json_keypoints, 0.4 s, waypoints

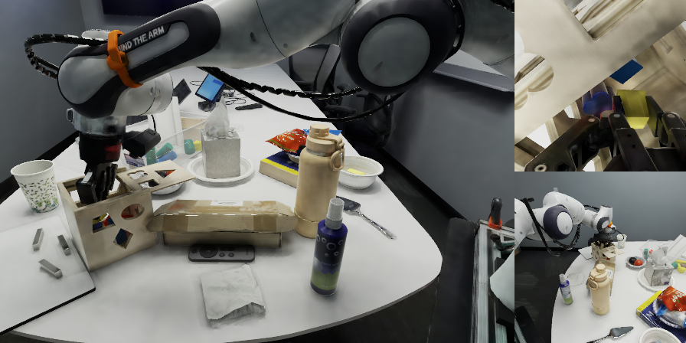R 759 314 91, 4 22 -98, -61 78 14, 27. Camera 189 568 450, 50 -75 -44, -82 -57 3
{"arm": {"points": [753.7, 287.8, 207.6, 773.4, 295.5, 87.1, 744.7, 332.0, 93.9]}}

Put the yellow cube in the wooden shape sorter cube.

{"arm": {"points": [751.6, 286.8, 208.2, 762.3, 304.5, 89.5, 750.0, 320.0, 92.5]}}
